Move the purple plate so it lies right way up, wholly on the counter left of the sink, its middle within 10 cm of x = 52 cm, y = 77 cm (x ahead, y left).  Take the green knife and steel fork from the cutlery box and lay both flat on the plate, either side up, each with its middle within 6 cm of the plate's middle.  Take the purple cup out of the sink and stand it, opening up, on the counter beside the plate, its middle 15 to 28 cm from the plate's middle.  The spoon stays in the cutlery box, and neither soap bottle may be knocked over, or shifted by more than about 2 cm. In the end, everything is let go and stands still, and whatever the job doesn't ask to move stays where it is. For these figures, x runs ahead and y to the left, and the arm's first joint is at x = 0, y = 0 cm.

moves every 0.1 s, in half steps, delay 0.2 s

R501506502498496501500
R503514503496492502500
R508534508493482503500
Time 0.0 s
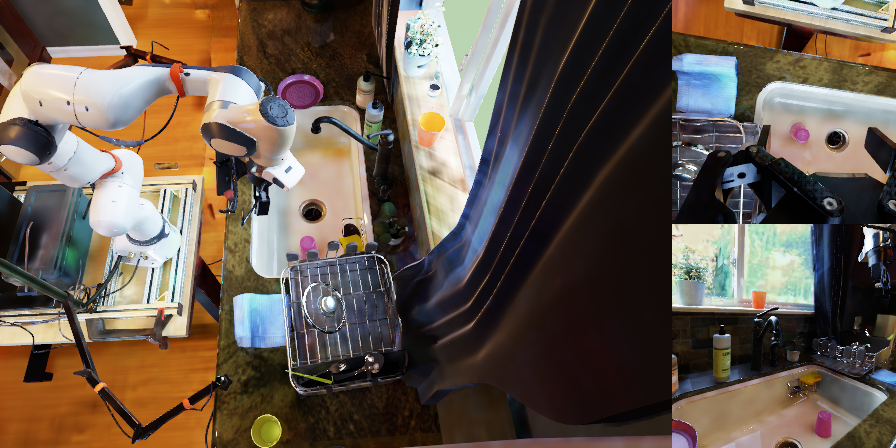C563 R449739389473596502482493598088e350670399

R511552511488470503500
R519578514481456506500
R520598517477444508500
R526618521473432509500
R528630525470426511500
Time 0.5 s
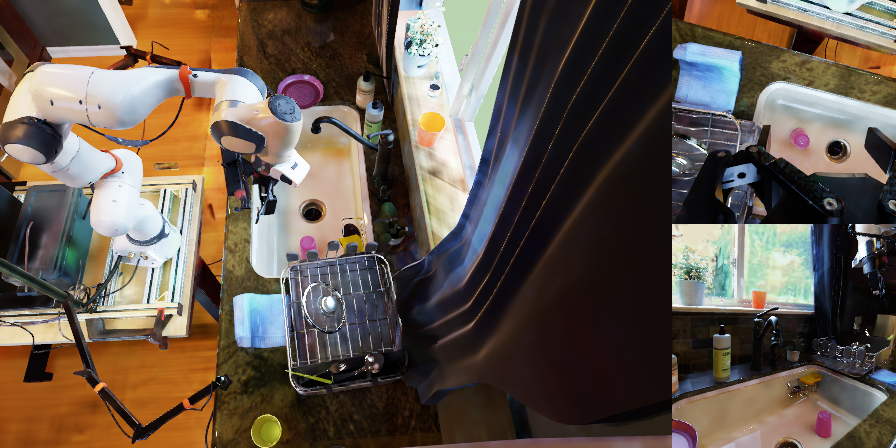C563 R450747391471596493469497595088e352670399

R530634524470422511500
R531636526468420511500
R530634524471420513500
R533634525471420513500
R533632525471420513500
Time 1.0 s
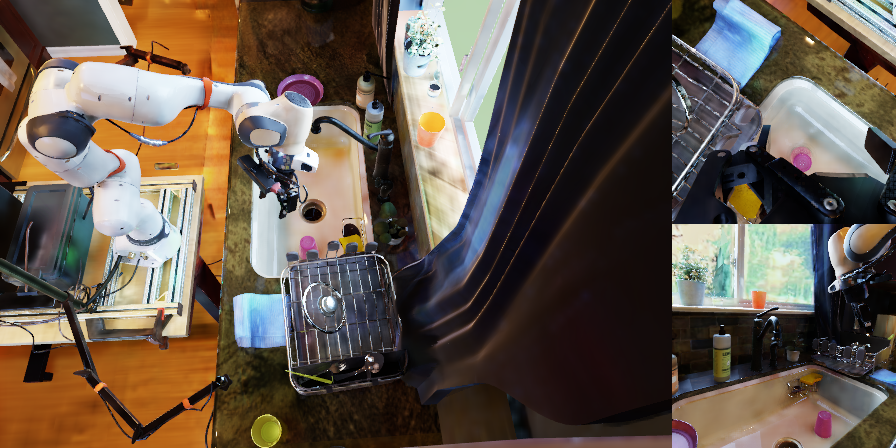C563 R456774397476588460426510567088e363671403

R533632527471418513500
R534632529471418513500
R535634531471420514500
R536634533471422514500
R536636534471422514500
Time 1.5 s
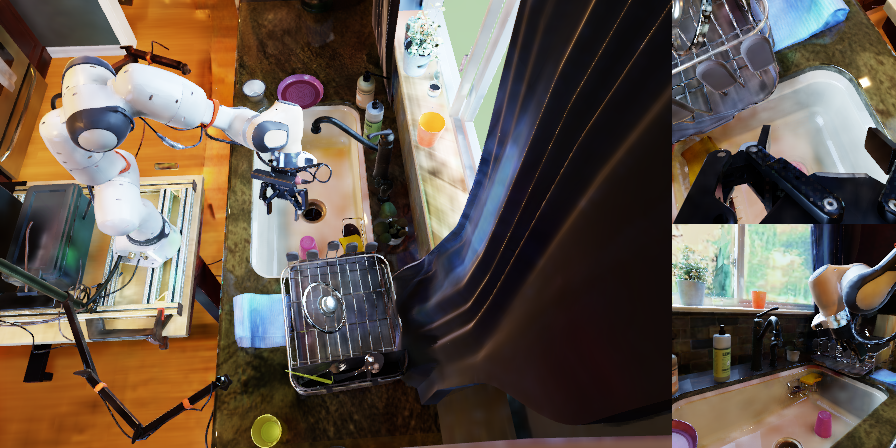C563 R461799403497577436403512520088e377675409

R537638541474434511500
R537642547478444509500
R538646558486466508500
R543650566494484507500
R549646575502506506500
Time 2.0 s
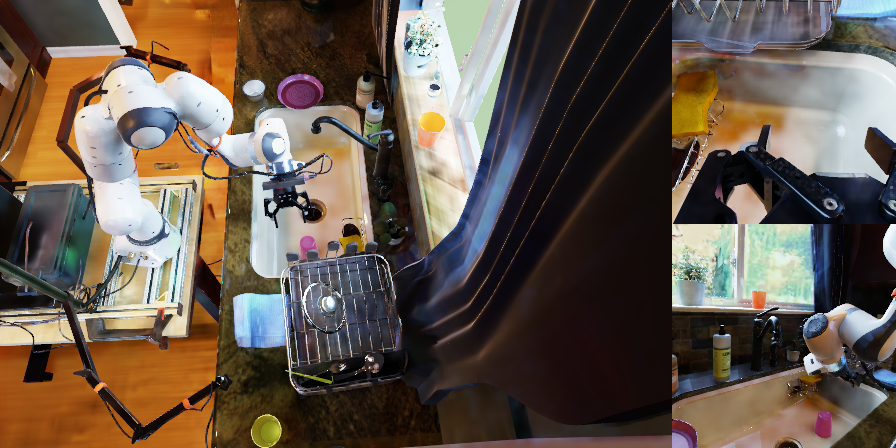C563 R465822408518566427402504479088e393683417

R553644578506522504500
R545628570510532502500
R537612562510538502500
R527580547507532501500
R522554536504526500500
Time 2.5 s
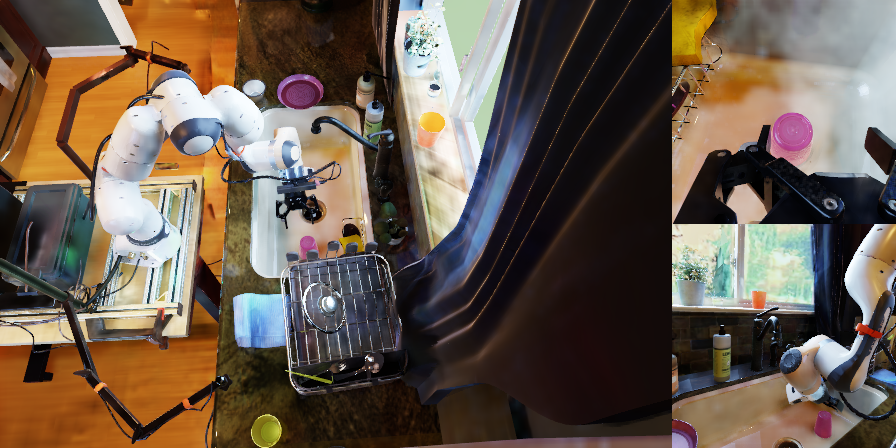C563 R470846420512569429402499483088e411700425

R514530522502518499500
R508512514499512498500
R503502507499508498500
R498498505497508499500
R497498503497508499500
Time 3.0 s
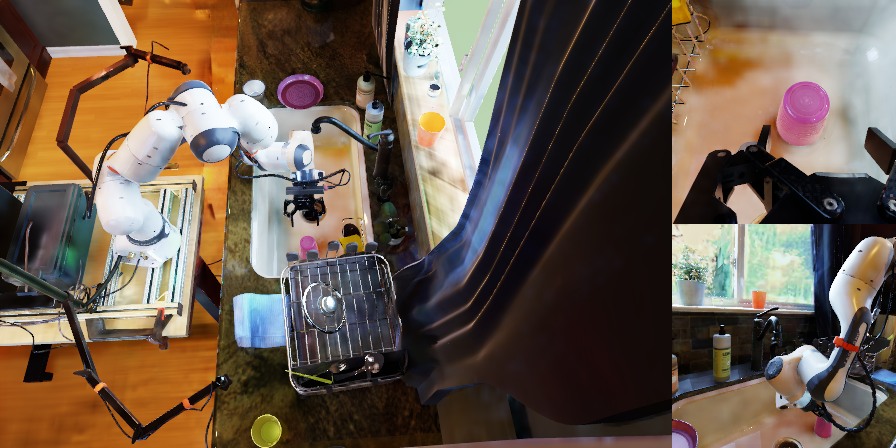C563 R474855425504571430400499493088e418710428

R497498503497506499500
R500500504
hold
hold
hold
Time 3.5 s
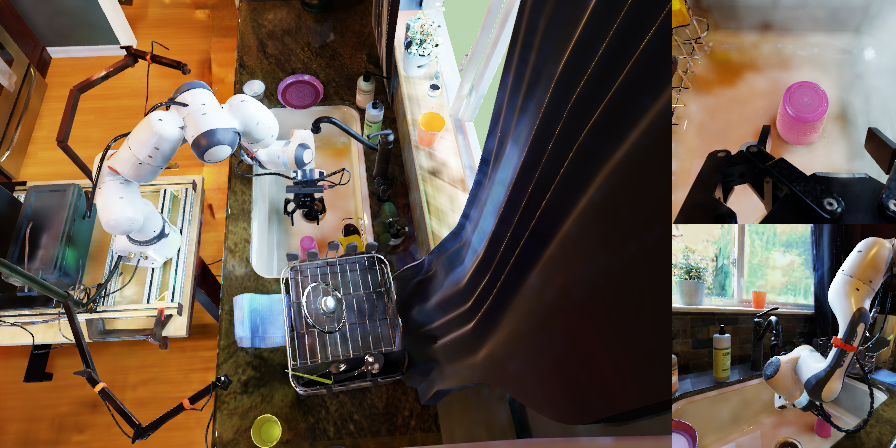C563 R474855426503570429400499495088e418711428

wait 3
R500504496
R501508493
R503518486
R507528480
R512542471
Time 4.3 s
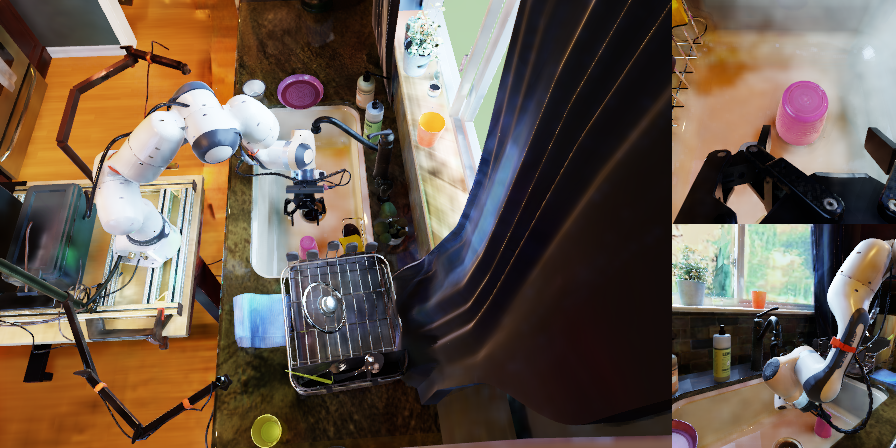C563 R473856425502570429400499496088e419712428

R515552463
R521562456
R521566452503496497500
R521562452503494497500
R520556455503494497500
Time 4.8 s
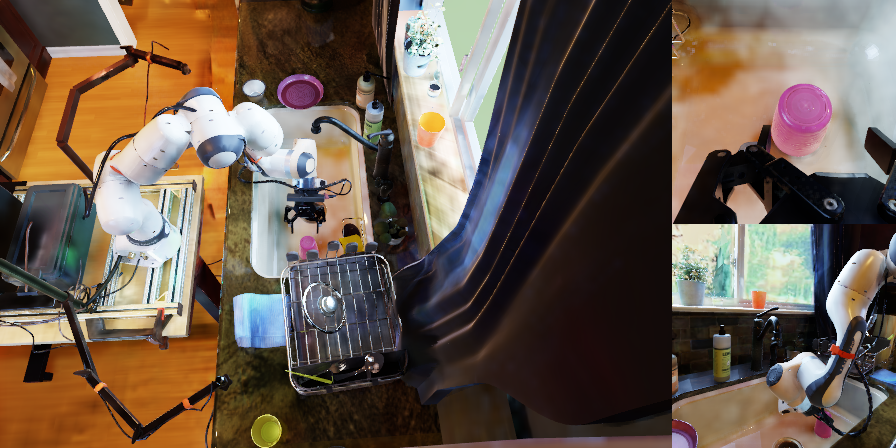C563 R473862419500570428400498498088e421716427

R517546464503494497500
R516538471503494497500
R516528482502494495500
R516520487502494495500
R517512493502492495500
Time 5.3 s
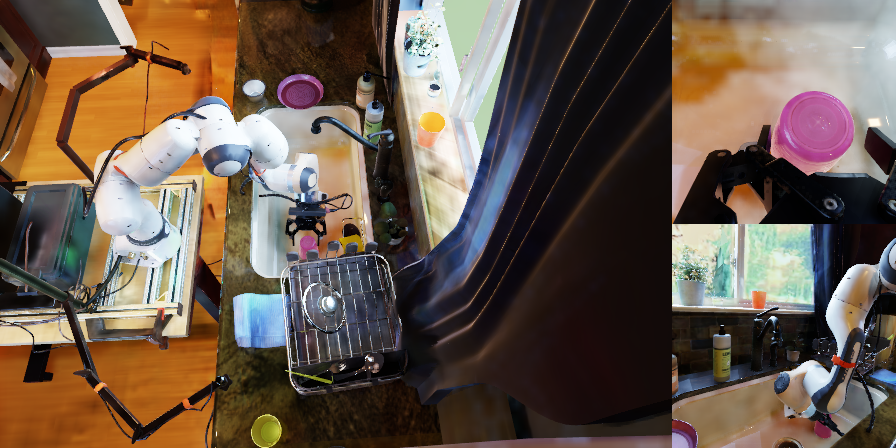C563 R474871412499570428400497499088e425722425

R516508496503492497500
R516506496503492497460
R514504496503494497460
R514506496503494497460
R514506496503492497460
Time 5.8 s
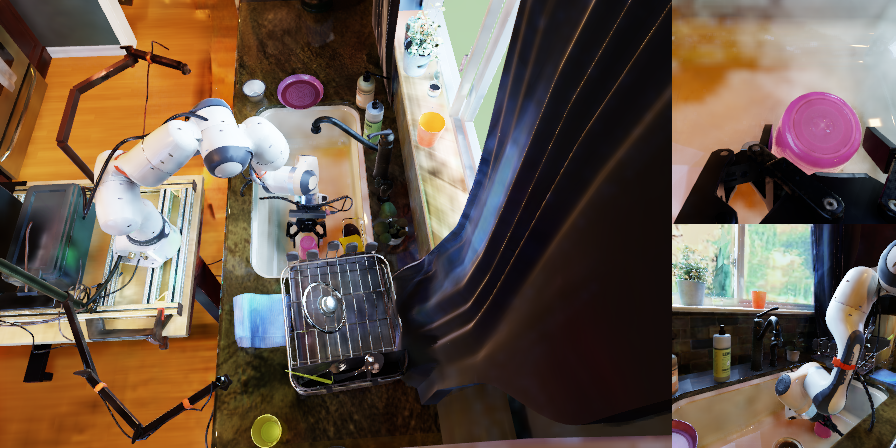C563 R474872411499570428400498499081e425723425

R509500496503494497460
R502494499501496497460
R494478501502498499460
R487464501
R483446501
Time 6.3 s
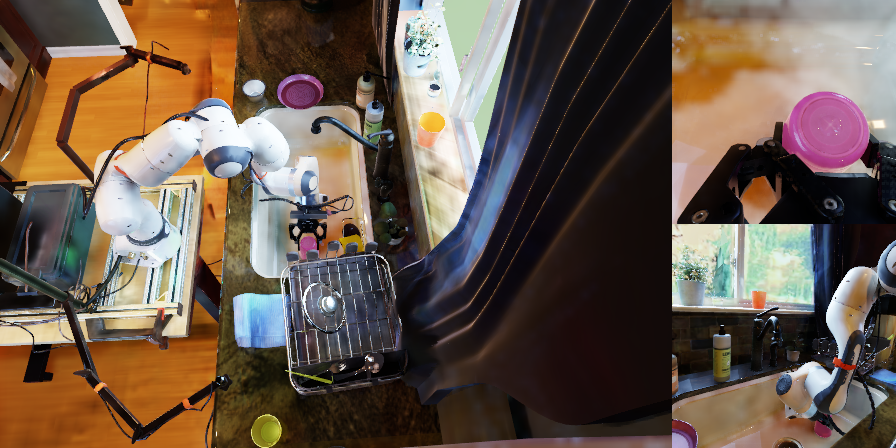C563 R476872410502570429400499497067e425722425

R478430499
R475422498
R471420499
R470430500
R470442502
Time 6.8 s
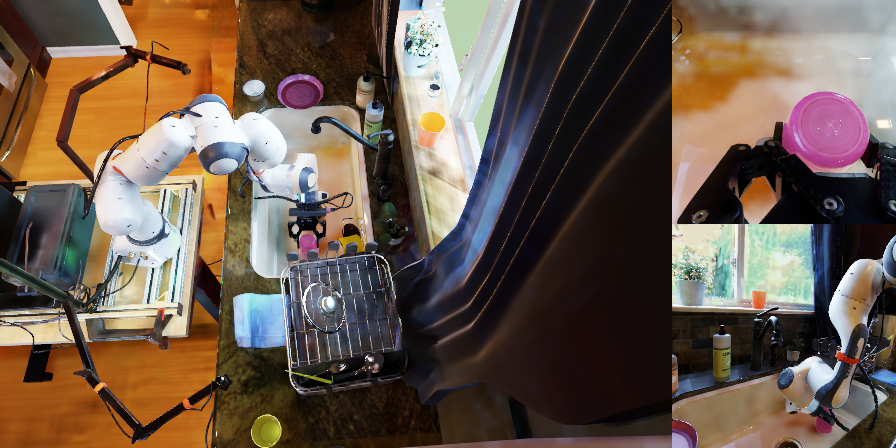C563 R476865410503570429400500496067e423717424

R472458501
R476470499
R478476500
R480480500
R483482501
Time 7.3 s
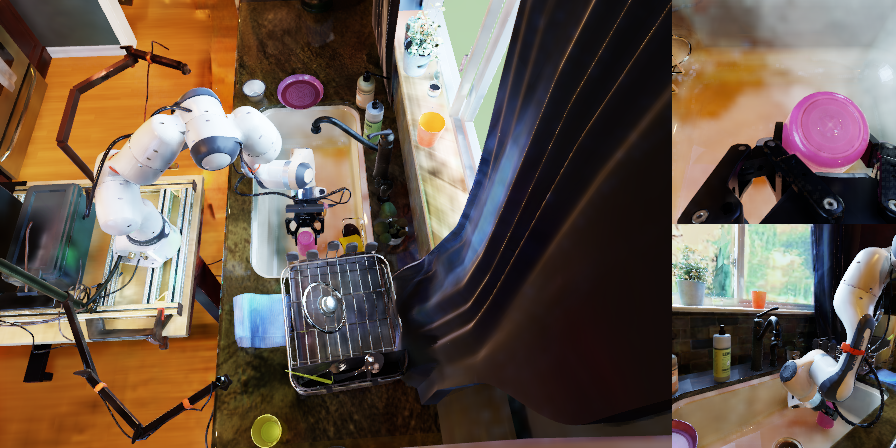C563 R474860410504571429400501496067e420712423

R487484501
R493488499
R497494499
hold
hold
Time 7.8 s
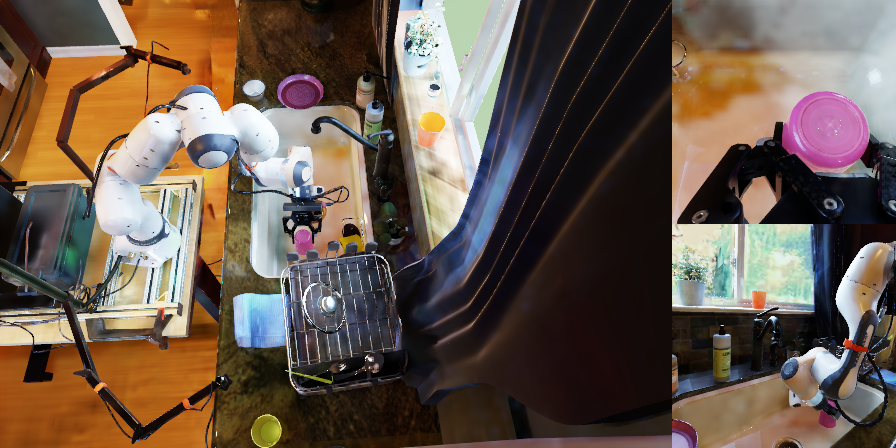C563 R472858410503571429400500496067e419709423

R502504499
R502504499
R503504501
R503504501
R503504501
R503504501
R503504501
R496496502502500499490
R492488501506500499490
R478464500514500503490
R465440500521500504490
R445400499535500505490
R428370498544500505490
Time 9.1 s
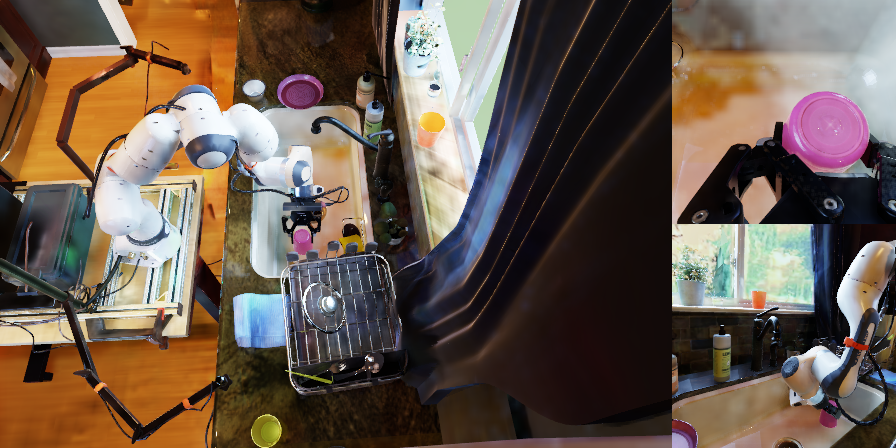C563 R471857410501572431400498496067e417706421

R410340497551498507490
R396322496555498507490
R390324508559498505490
R389334519560496503490
R394362547562496502490
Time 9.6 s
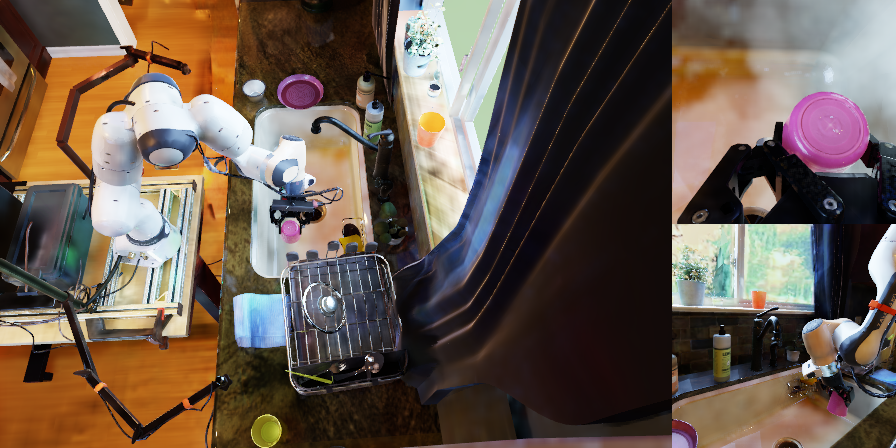C563 R460836412493588453400490498067e399686410

R400386571564496501490
R410420606566496502490
R420446630569498503490
R425468651570498505490
R429480661570498507490
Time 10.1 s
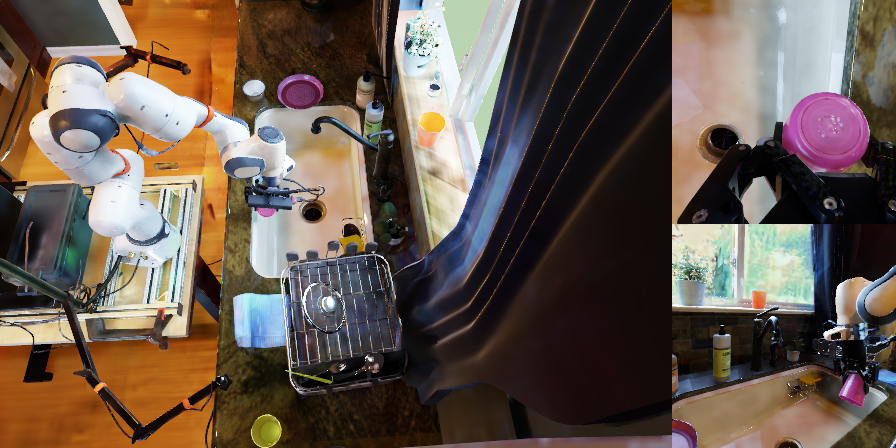C563 R442814425485599494401484493067e367672407

R433484663571500509490
R435486665572500511490
R439486663572500511490
R443490661573500512490
R450500643564500512490
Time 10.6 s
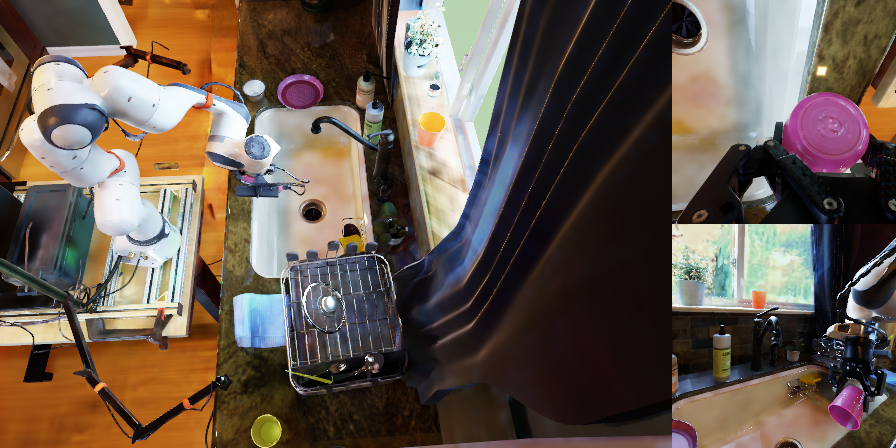C563 R427810458478589541403482485067e361671407

R458510626557500511490
R472524599545502509490
R484532581535502507490
R495544550521502504490
R502550530510500502490
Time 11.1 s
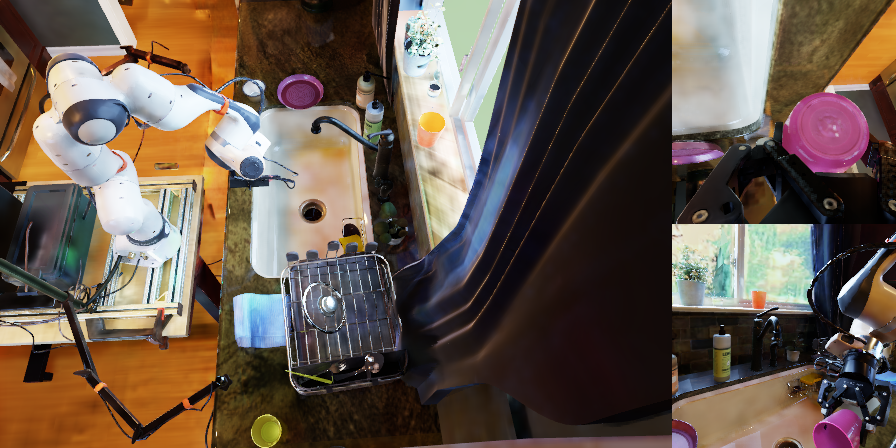C563 R415810486472562574404483478067e370673411

R504548514
R506542508
R506532504
R507526501
R506518499
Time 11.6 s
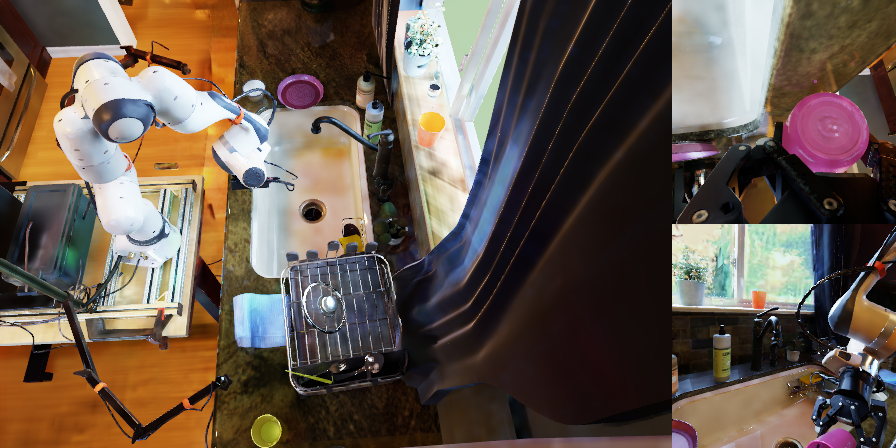C563 R415816490471557577404483477067e380676415

R506514498
R506512498
R506510498
R506510498
R506510498
R505510496497502499521
R507510495497502499521
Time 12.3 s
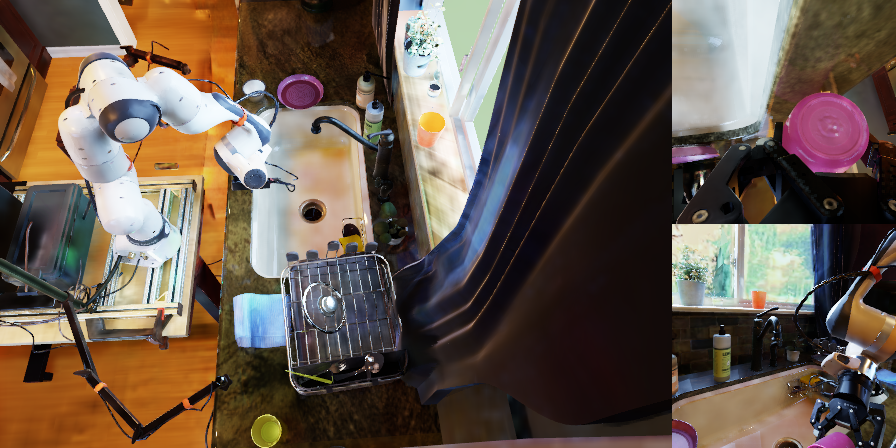C563 R415817490471557577404483476067e382677416

R507508495497502499521
R505506496497500499515
R503504497500500500507
hold
hold
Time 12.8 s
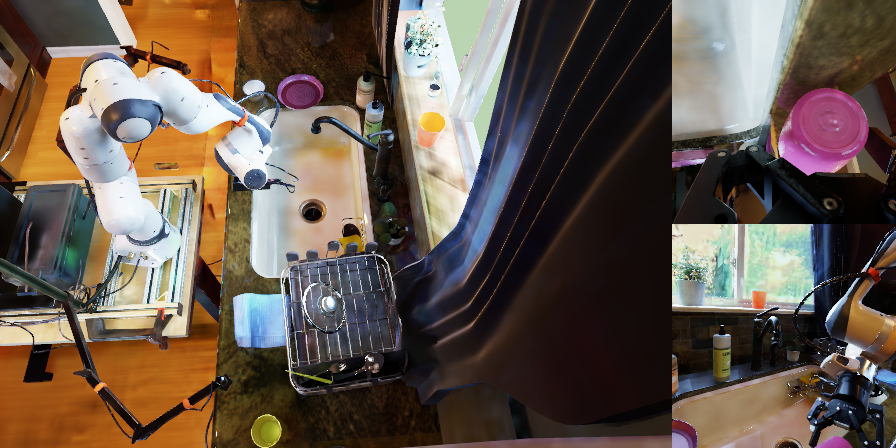C563 R416819490472558577404483477088e383677416

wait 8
R498498501497498499500
R498498501493498499500
R500498500483496496500
R500500500471494493500
R502498499455492491500
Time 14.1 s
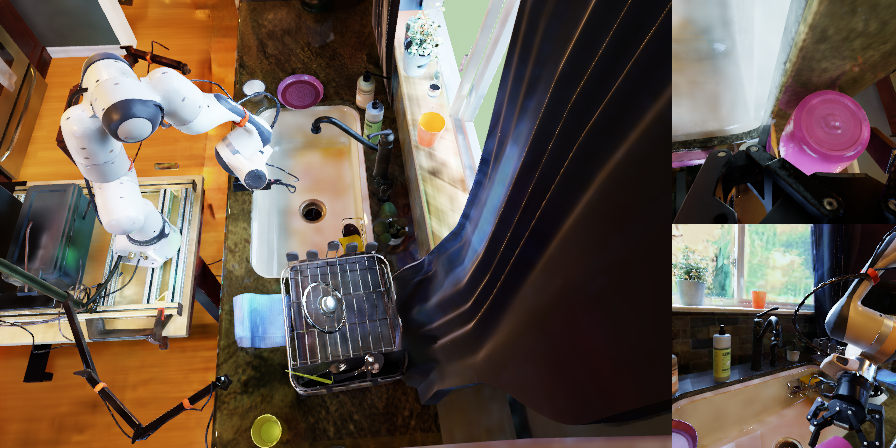C563 R416819490471558576404483477088e382677417

R501494502444492487500
R503488503434492483500
R503486503429492480500
R504486500425492478500
R506486499424494476500
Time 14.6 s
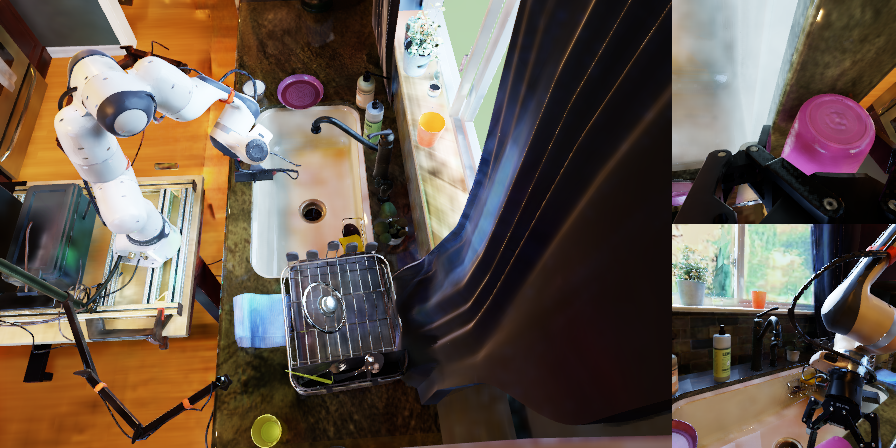C563 R416821489470582549405481474088e377676418

R507490497424494476500
R508490499424496476500
R506492499424494476500
R505494502425494478500
R509498505425494478500
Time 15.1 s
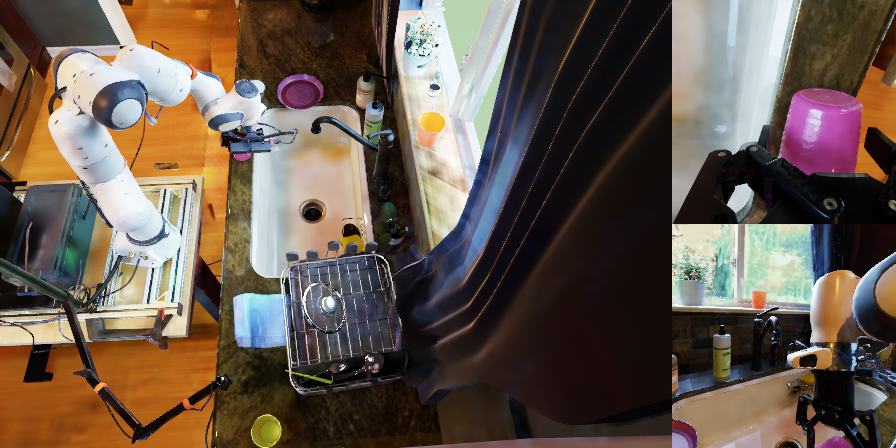C563 R415820488479598506405481473088e373675421

R512502508425496478500
R513504510430496478500
R514506513432496479500
R514506513444496480500
R517506514452496484500
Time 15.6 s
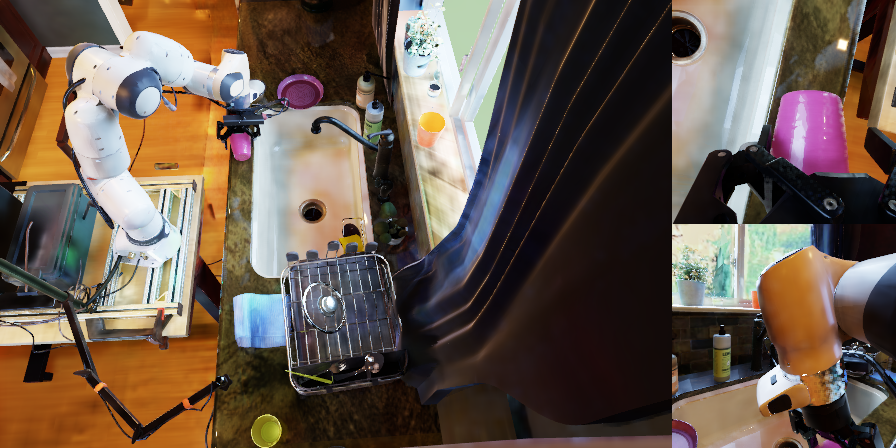C563 R414818486492591460405481474088e377680431

R517504514466498486500
R516502513476500489500
R515498511486502488500
R512496508492502491500
R509494507496502491500
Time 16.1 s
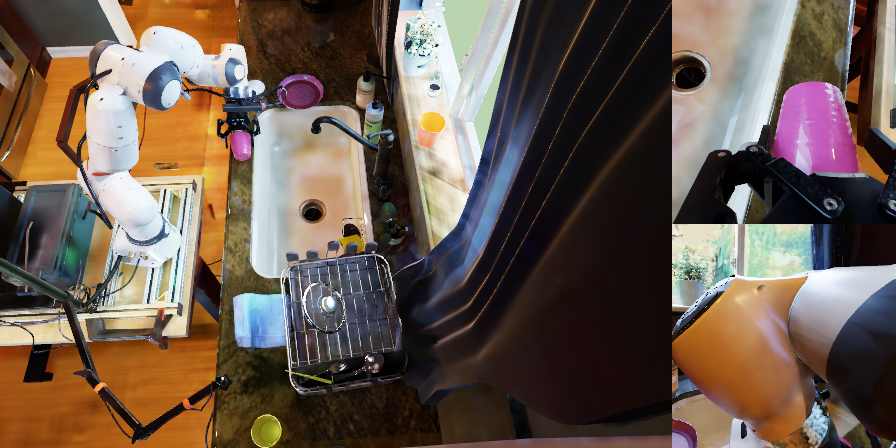C563 R415819487499578438405479475088e382688443

R508494508496502491500
R507494506499502492460
R504496505498502494460
R502498504498502496460
R503500501499502498460
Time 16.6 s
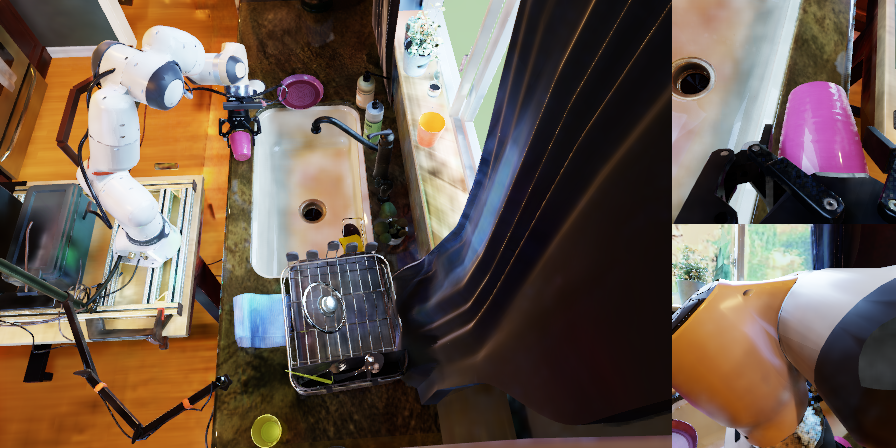C563 R416819487501577436405481476081e383690445

R503502501499500498460
R502502499500500500460
R500502500500500500460
hold
hold
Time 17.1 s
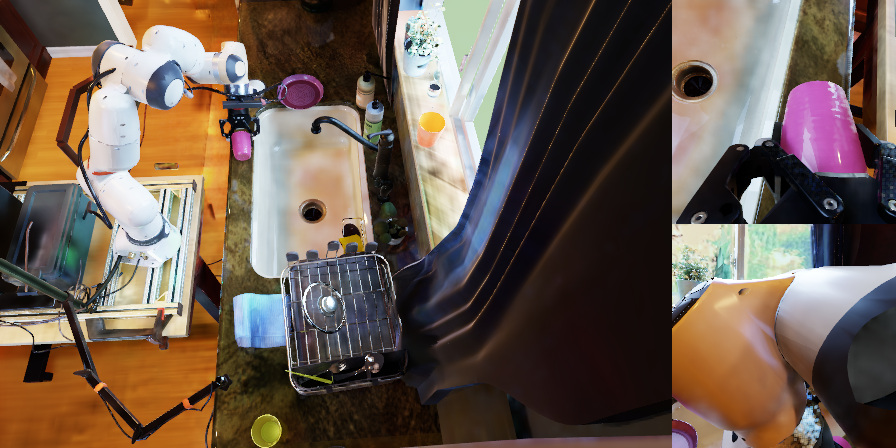C563 R416818488502577436404483477069e382689445

R501494502503500501490
R502486504
R505462511509502501490
R509438516515504500490
R511410532527506502490
R512390543534508503490
R515382570546508506490
R517386591555508507490
R520406618563510506490
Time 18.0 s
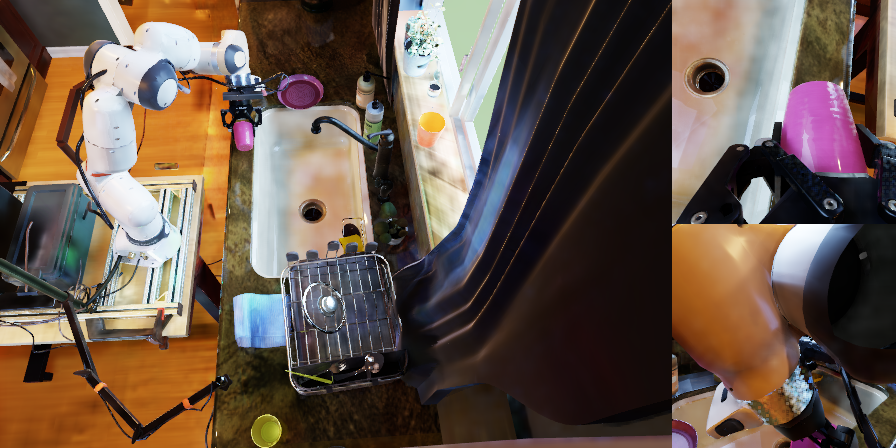C563 R420808494502582443403487479069e380686441

R521424637566510507490
R524444653570510505490
R525456665570510505490
R527462671571510504490
R529464675571510504490
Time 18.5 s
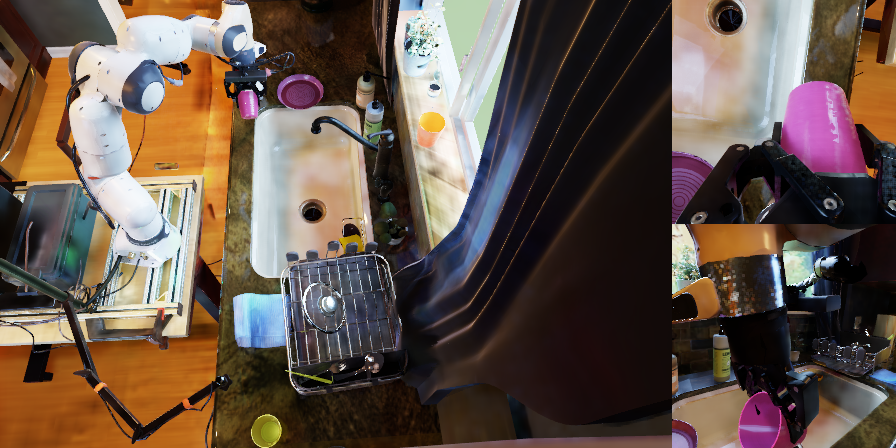C563 R425792521498598482401495485069e377681434

R528472677570510505490
R527480680565510505490
R519494681561508505490
R513502684556508504490
R505516685551506502490
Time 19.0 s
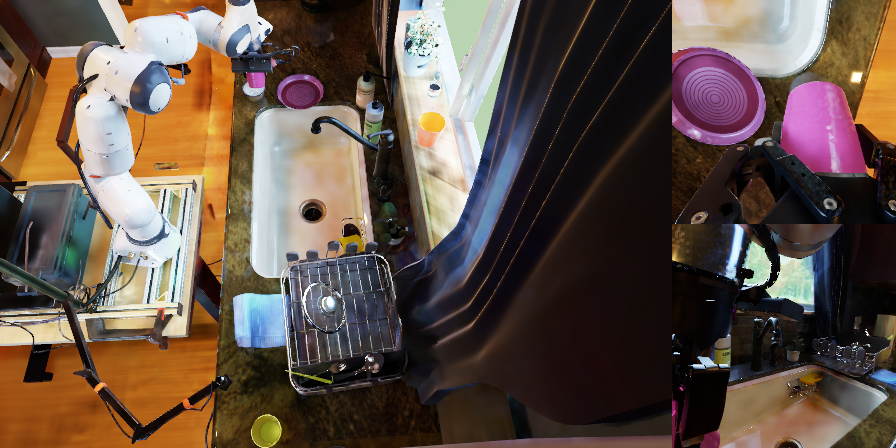C563 R430788552498597523400500492069e381685438

R501526686546506502490
R498532688543506503490
R492536690541508504490
R493536692541510504490
R495536693541510504490
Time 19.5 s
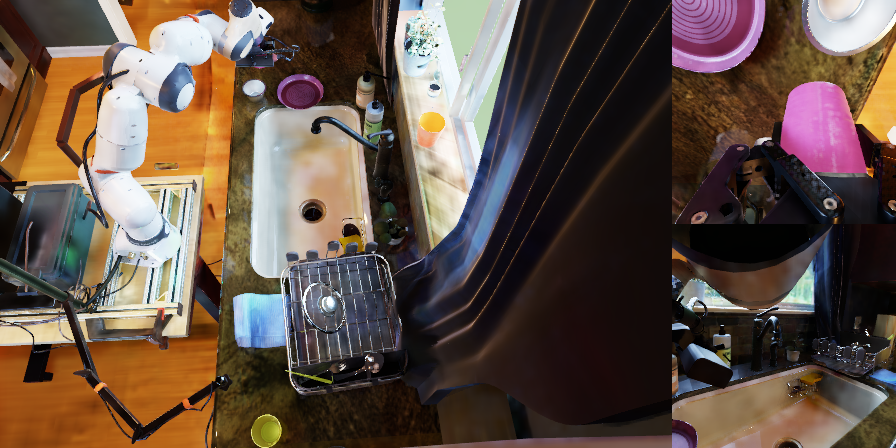C563 R428793581499589546400501495069e387696449

R500536678538510503490
R505536665536510502490
R511534639531510502490
R515532617528508499490
R522530586522508500490
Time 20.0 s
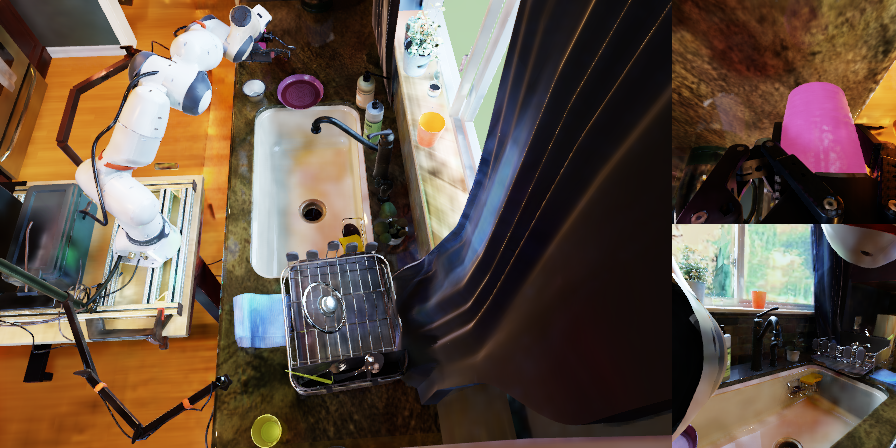C563 R423804612499577563400500499069e390719466

R523530564517506499490
R525526544514506498490
R525520533512504497490
R523514523509504496490
R519506520509502496490
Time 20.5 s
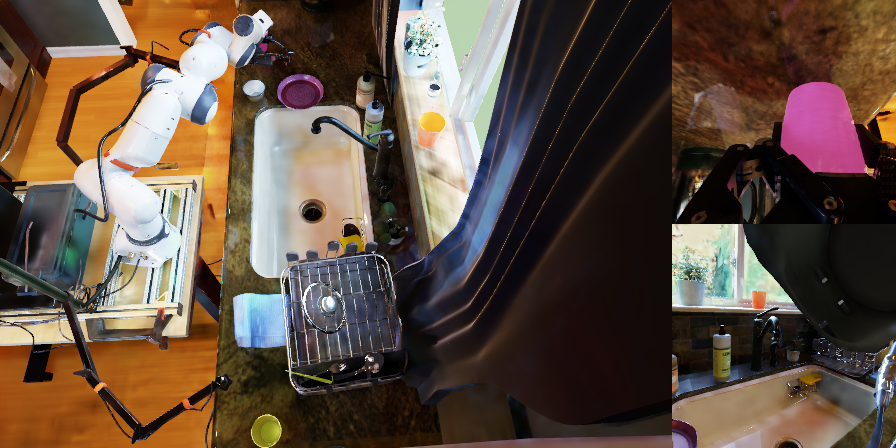C563 R423813622500574568400498502069e389735473

R518498516508502494490
R516498513507500495490
R517498508505500496490
R515498504505500496490
R514498503
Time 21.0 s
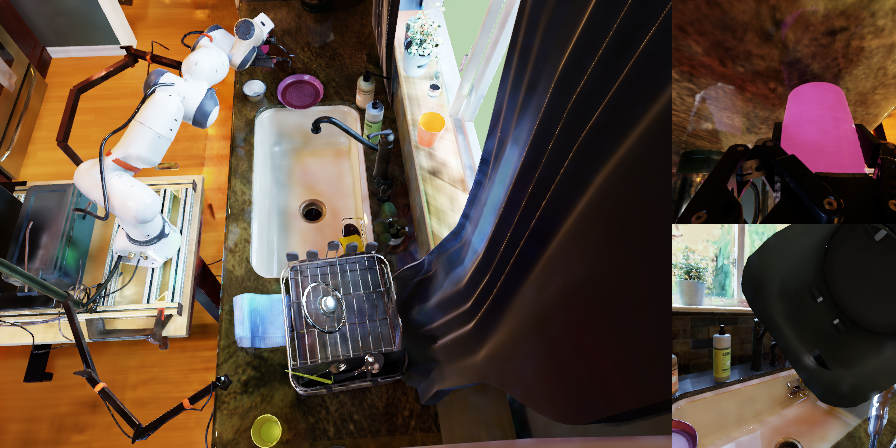C563 R424816624501572569400498503069e388741474

R514498503
R514498503
R512498502
R511498500503500497519
R506498499501500497519
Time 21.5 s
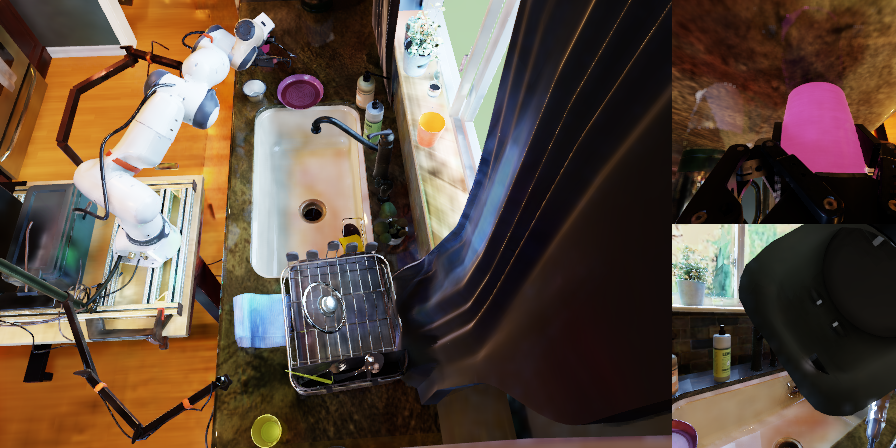C563 R425816624502571570400499503069e388742474

R506498498500500500519
R504496498500500500513
R503492501502500499505
R501492502
R496494502
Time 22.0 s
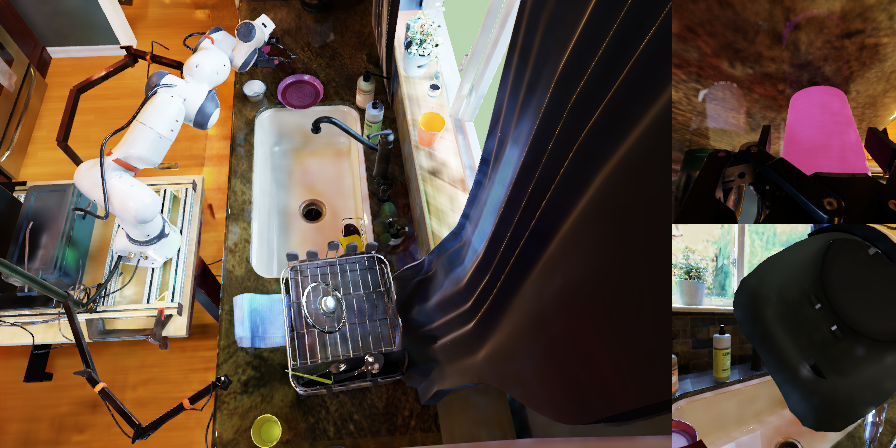C563 R426816624502571570400500503088e388742474

R496496500
R496496500
R496498500
R497498499
hold
hold
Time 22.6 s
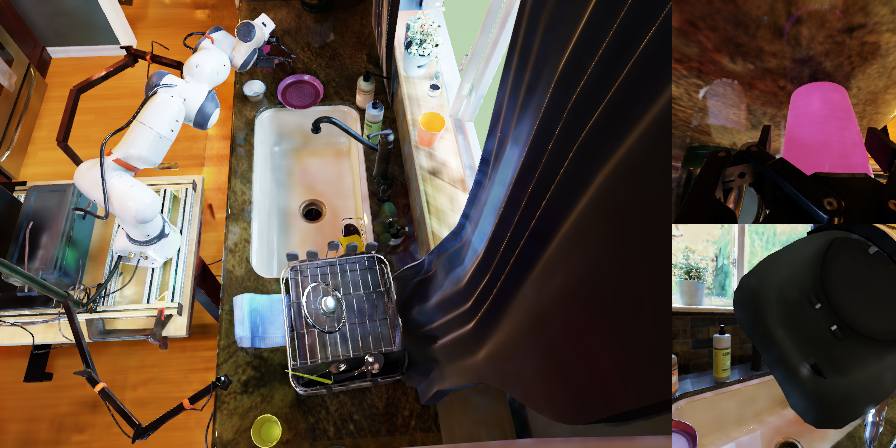C563 R426816624502570571400500503088e388742474

hold
R500496496
R499494492
R499486483
R498480475
R496464456
R494452440
R496440415493502505500
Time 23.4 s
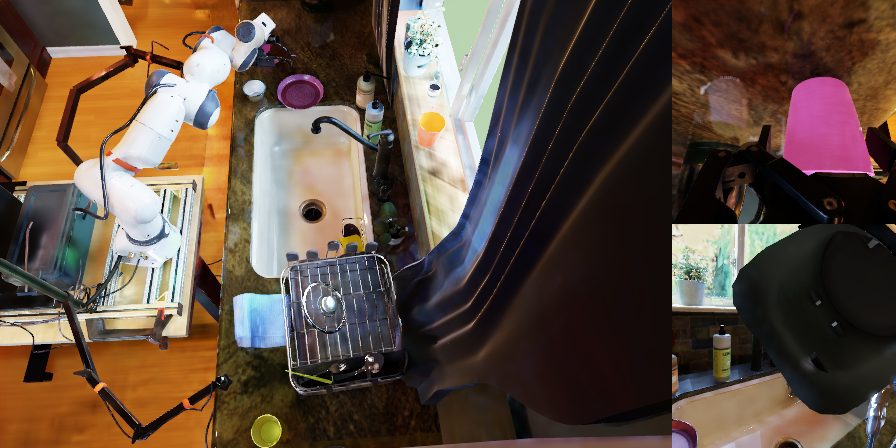C563 R426814624503569572400501503088e389739473

R498434394492506508500
R508438366488514514500
R514444344487524521500
R528460321483538531500
R536470304482548538500
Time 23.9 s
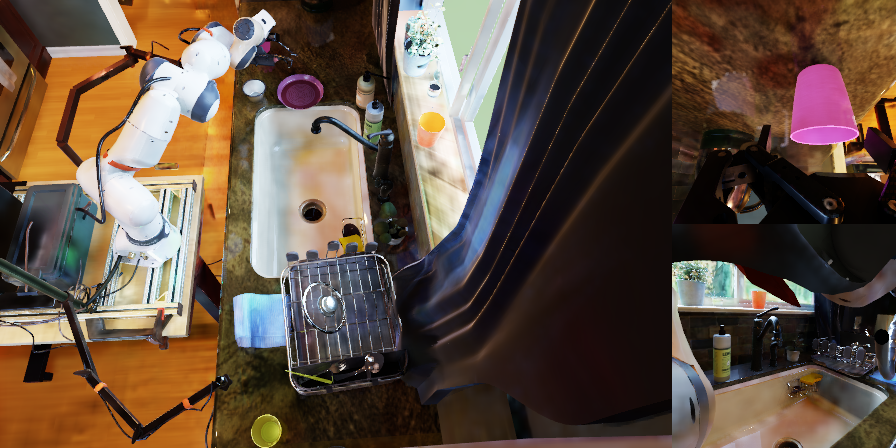C563 R429802613503569572400498506088e393722465

R546480291479558544494
R551486287479564548494
R555492292478568551490
R554498301479570552495
R559506316480572554487
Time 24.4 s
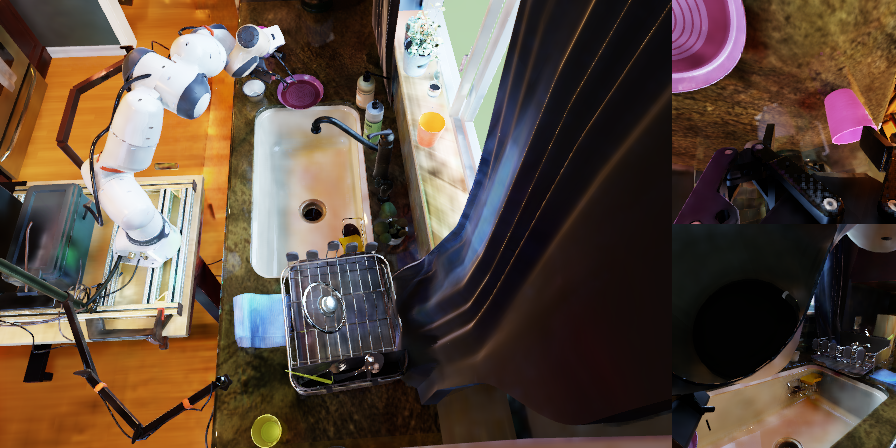C563 R441797580507577563411476539081e394700448

R563510332480572554491
R569518351480574556480
R572524367480574556487
R571528387484572555479
R569528401485570552488
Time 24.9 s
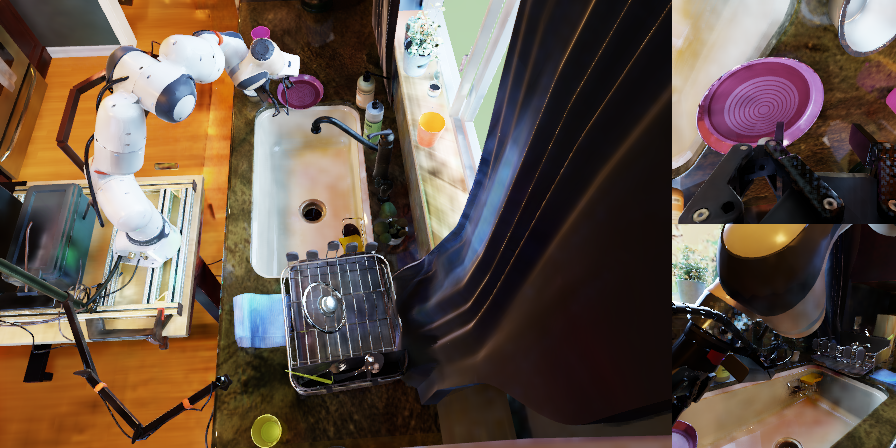C563 R456801550506586550445461574056e392690438

R558524423489562546483
R551516441491554541491
R538510466494540531491
R528506484498530525500
R517504499499520518500
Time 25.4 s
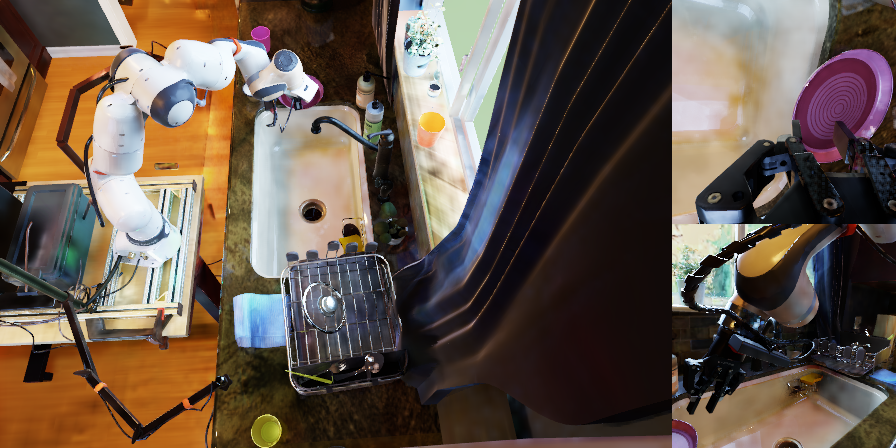C563 R467806533501591541483460590037e393690435

R509502507501514513500
R504502509502512510500
R504500509502510510500
R504500509501510508500
R504498509501508508500
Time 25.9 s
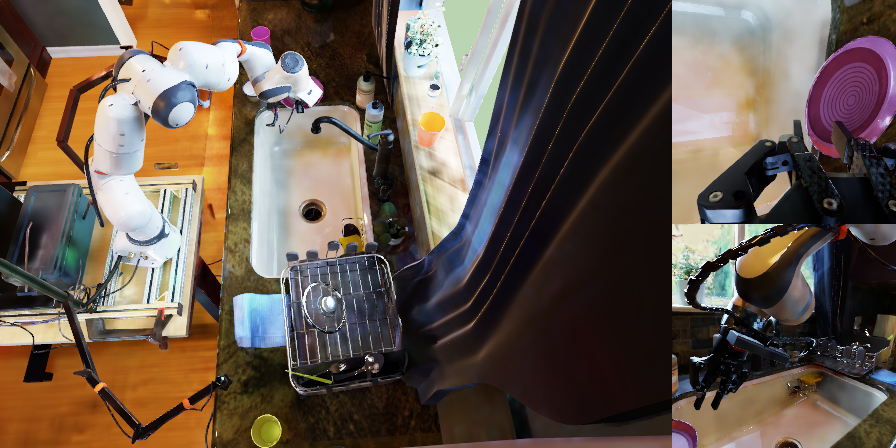C563 R468807531499592540490460591035e394690435

R504500509501506506500
R505500507500504504500
R502502506
hold
hold
